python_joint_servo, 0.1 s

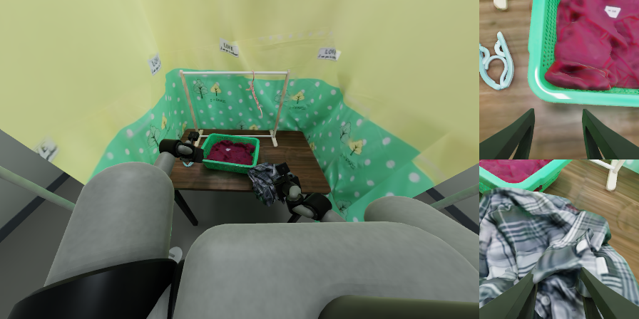R joints 30 47 -15 -149 14 42 18, 428 -129 142, 83 16 -54, 32 -92 22, 39. L joints -3 34 2 -116 38 68 4, 568 270 160, 61 -9 -79, -15 -99 0, 44. Torso joints 682. Base. Camera 63 58 661, 69 -1 -72, -1 -100 0
right.servo_j([0.522, 0.822, -0.262, -2.605, 0.250, 0.728, 0.313])
right.gripper.move(0.039)
left.servo_j([-0.049, 0.587, 0.033, -2.025, 0.659, 1.189, 0.070])
left.gripper.move(0.044)
torso.move(0.682)
base.move(0.000, 0.000, 0.000)

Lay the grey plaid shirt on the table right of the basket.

right.servo_j([0.506, 0.827, -0.247, -2.606, 0.308, 0.747, 0.327])
right.gripper.move(0.000)
left.servo_j([-0.049, 0.587, 0.028, -2.018, 0.653, 1.178, 0.070])
left.gripper.move(0.045)
torso.move(0.685)
